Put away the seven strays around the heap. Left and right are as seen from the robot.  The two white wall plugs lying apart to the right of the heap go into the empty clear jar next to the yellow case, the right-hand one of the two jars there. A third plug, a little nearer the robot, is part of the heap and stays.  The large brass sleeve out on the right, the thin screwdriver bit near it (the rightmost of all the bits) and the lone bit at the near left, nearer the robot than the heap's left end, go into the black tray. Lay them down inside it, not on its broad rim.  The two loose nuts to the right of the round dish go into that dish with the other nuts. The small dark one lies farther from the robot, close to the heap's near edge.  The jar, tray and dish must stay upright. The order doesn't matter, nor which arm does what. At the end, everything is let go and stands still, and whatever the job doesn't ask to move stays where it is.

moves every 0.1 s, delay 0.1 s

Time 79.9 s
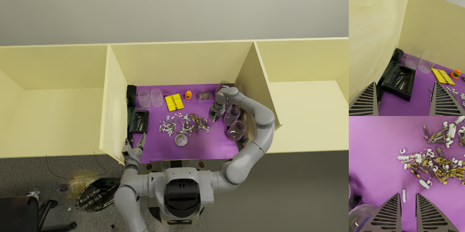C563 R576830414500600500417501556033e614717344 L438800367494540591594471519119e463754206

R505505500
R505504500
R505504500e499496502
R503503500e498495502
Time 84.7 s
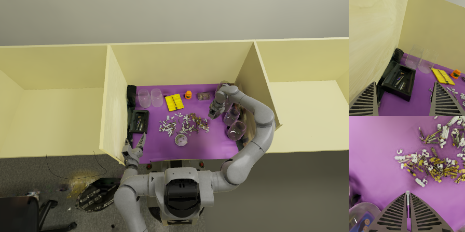C563 R573826416499600501418499557005e613714345 L438800367494540591594471519119e463754206

R468486513503501502500
R468487513503501502500
R467487513503501502500
R467488513504501502500
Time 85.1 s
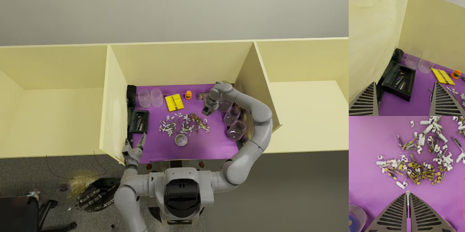C563 R561821420496600505419494558005e610711348 L438800367494540591594471519119e463754206

R467488513504501502500
R466487513503501502500
R466487513503501502500
R467488513503501502500
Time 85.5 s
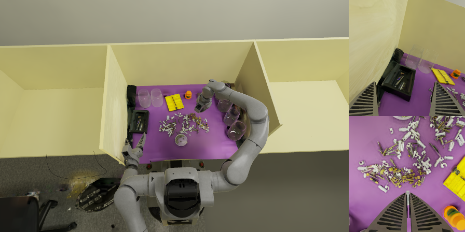C563 R546816425494599511420489558005e604709352 L438800367494540591594471519119e463754206

R467488513503502502500
R467488513504502503500
R467489513504501503500
R467489511503501502500
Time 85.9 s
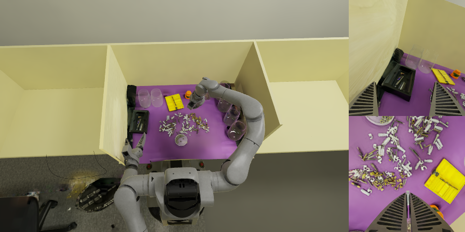C563 R535812429491598515421484559005e599708355 L438800367494540591594471519119e463754206

R467489512503501502500
R467489512503501502500
R467489512503502502500
R467489512503502503500
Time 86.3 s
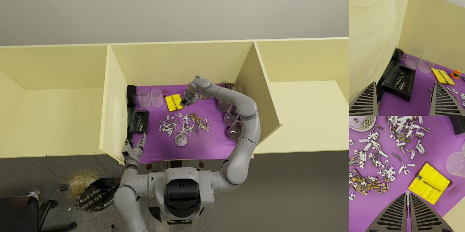C563 R522807434489597519422479559005e592708358 L438800367494540591594471519119e463754206

R467489512503501503500
R467489512503501502500
R466489512503501502500
R466489512503501502500
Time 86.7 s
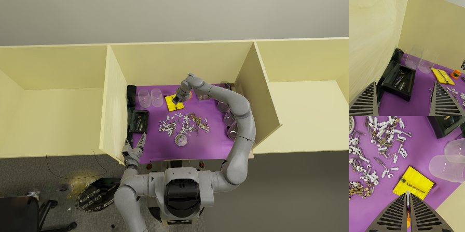C563 R509803438486596524424474559005e584707361 L438800367494540591594471519119e463754206

R467490511503502502500
R467489511503502503500
R466490511503501503500
R466490512503501502500
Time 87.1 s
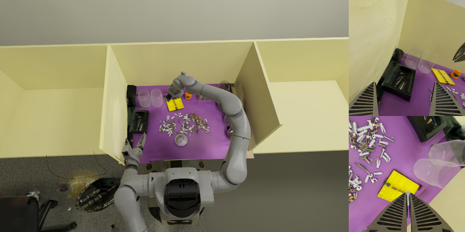C563 R496798443483594529426469560005e575708363 L438800367494540591594471519119e463754206

R465492511502501502500
R465493510502501503500
R466496509502501502500
R465498510503502502500
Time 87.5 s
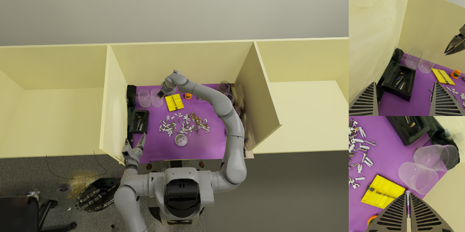C563 R483795448481592533428464559005e564711364 L438800367494540591594471519119e463754206

R465502511503501502500e468519499
R467505512502501502500e466522497
R481508504
R487513502
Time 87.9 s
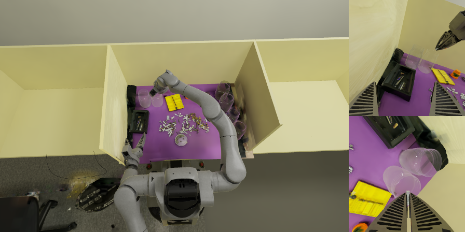C563 R470795453479591537430460559005e551717363 L438800367494540591594471519119e463754206

R492517505500499501500
R492518504e484518495
R494513504
R494511501
